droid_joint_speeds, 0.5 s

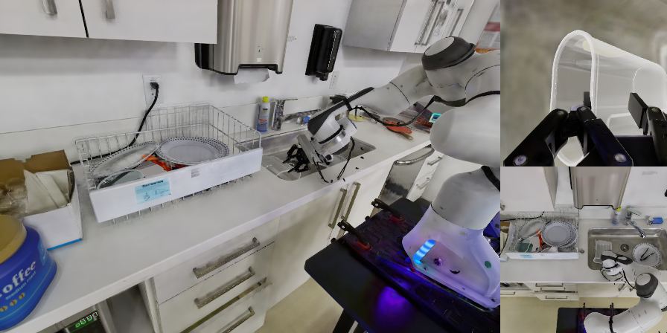R joints -62 64 48 -122 19 189 26, 621 -85 107, 53 37 -76, 83 -6 55, 47. Camera -38 701 669, 66 -56 -50, -60 -79 9

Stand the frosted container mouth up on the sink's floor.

[-0.01, 0.12, 0.02, 0.07, -0.07, 0.04, -0.05, 0.47]
